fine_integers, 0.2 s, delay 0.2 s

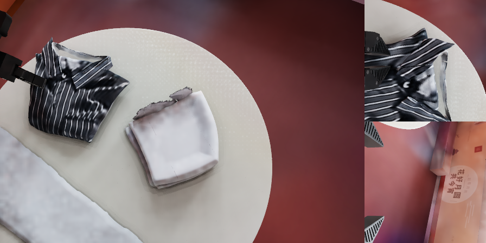R 478 -340 176, 77 21 -60, 26 -97 -1, 108. L 515 548 68, 27 -15 -95, -7 -99 14, 18. Camera 200 32 957, 35 12 -93, 33 -94 0
47789,-34028,17628,-26767,-3448,-13450,10780,51463,54815,6778,29654,-817,4118,1812

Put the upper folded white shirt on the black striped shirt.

47789,-34028,17628,-26767,-3448,-13450,10780,51432,54934,7090,29656,-818,4103,2343
